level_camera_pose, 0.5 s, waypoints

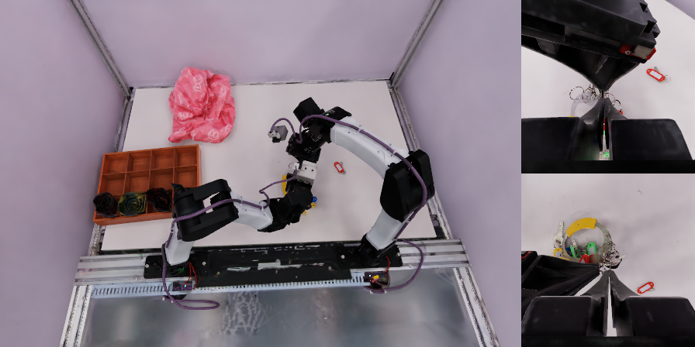R 138 830 472, -34 94 7, 30 4 95, 4. L 136 845 446, 30 15 94, 95 1 -30, 2. Camera 947, 0 89 47, 100 0 0
R534707368466594507530504595004 L534711361530515594595501470002

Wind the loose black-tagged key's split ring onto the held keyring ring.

R535707368476597506530502596000 L534711362529515595596502471000
